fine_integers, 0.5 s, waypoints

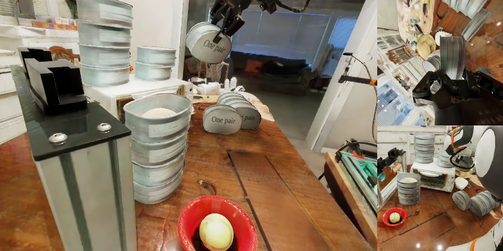R 624 -118 377, 53 -12 -84, -66 56 -50, 56. Camera 443 549 363, 29 -85 -44, -92 -37 10
62382,-11849,37748,-12001,23655,-5016,5613

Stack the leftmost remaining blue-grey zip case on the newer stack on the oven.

74761,-9533,42546,-14013,18515,-8791,1644
